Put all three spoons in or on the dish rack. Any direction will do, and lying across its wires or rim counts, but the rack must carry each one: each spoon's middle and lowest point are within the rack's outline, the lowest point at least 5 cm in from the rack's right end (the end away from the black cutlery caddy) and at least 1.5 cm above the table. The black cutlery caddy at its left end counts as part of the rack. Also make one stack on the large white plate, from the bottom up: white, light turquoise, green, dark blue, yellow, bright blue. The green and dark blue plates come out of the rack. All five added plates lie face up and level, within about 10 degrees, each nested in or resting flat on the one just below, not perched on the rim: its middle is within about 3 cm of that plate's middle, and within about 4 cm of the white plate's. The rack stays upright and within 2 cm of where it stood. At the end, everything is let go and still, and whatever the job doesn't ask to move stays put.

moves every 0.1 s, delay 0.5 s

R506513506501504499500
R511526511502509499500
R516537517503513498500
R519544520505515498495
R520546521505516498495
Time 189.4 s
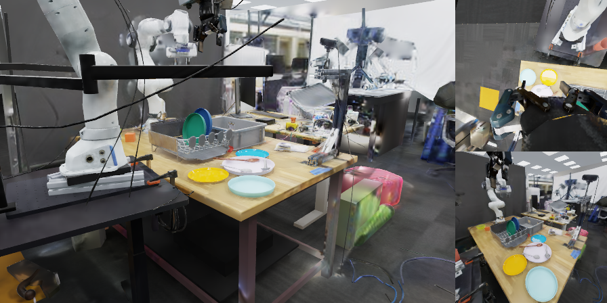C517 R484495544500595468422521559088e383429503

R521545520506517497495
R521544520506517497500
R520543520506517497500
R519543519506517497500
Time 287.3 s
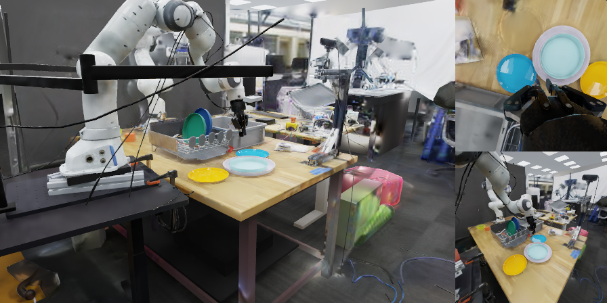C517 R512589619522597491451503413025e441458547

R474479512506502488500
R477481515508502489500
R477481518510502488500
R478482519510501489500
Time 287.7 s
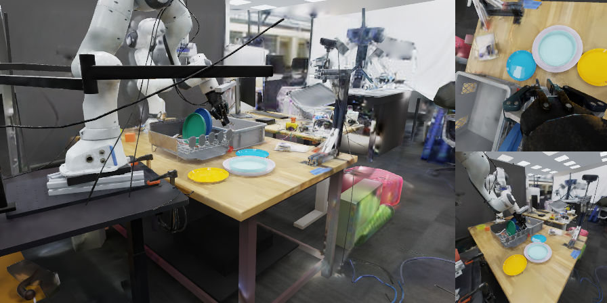C517 R495578622542591496450519415028e425445546

R473482523515500491500
R472482525520499493500
R471482527524498494505
R470483527526498495505
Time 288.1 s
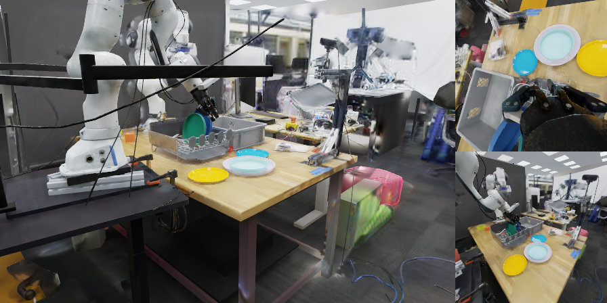C517 R482572625554584503452534419030e415440544

R469484529527498495505
R467484532527498495500
R468486534526497495500
R472486534524498495500
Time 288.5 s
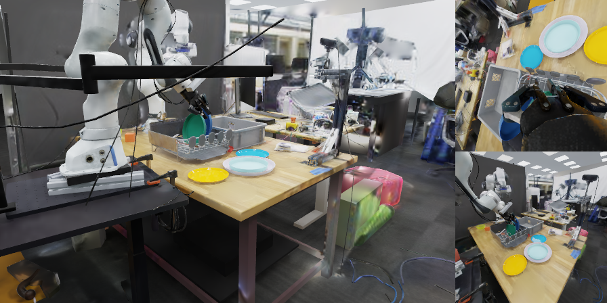C517 R471569630559578518455551426031e410437542

R479485533521499494500
R489485528515499495500
R493485526513499495500
R495486525512499495500
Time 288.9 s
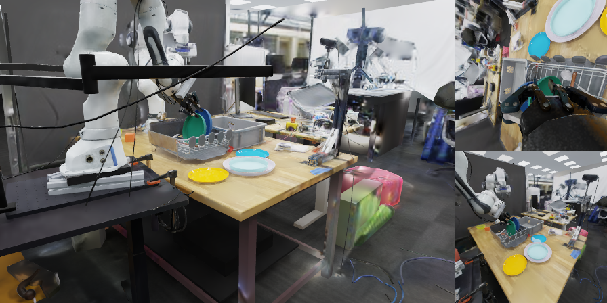C517 R459568635560570539458569441036e407436541

R495486525512499494500
R494487525511499494500
R494488525511499495500
R495488525510499495500
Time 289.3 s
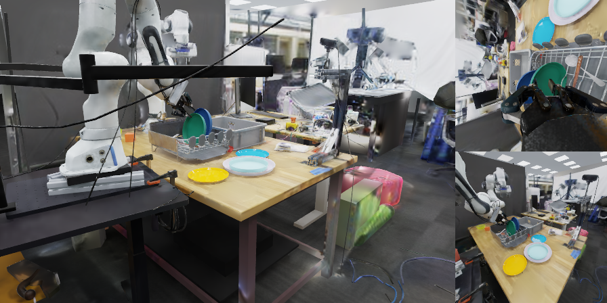C517 R452568639560563549459577451036e405436542

R496489525510499495500
R496490525509499495500
R497491524508499496500
R499492523506499496500
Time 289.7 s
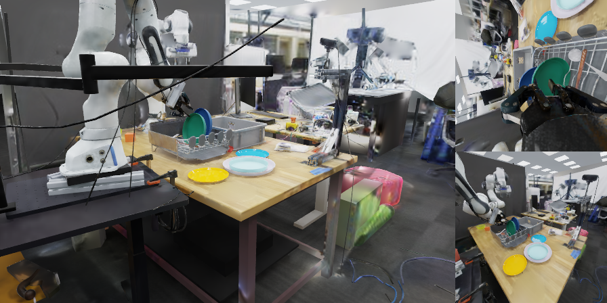C517 R449568641561558554460581457036e404436542

R502492522505499497500
R503492521504499497500
R503492521504499496500
R503492521504499496500
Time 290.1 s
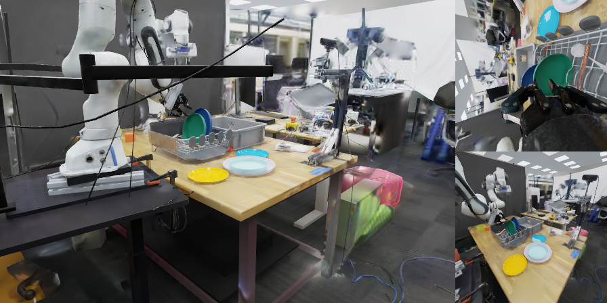C517 R448567642561555557461584461036e403436542

R502494519503499497500
R502497515
R502500509
R502501504
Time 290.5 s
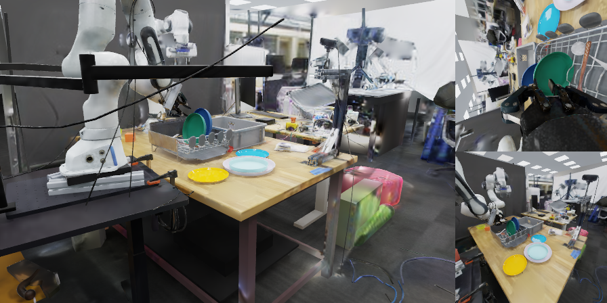C517 R447566642562553558462585463036e403436543

R502501501
hold
R501499498
R501499498
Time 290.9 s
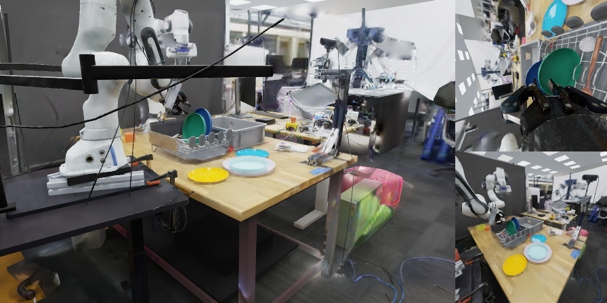C517 R447564647563550560464587465036e403437544

R501499498
R500499498
R500499498
R499499498
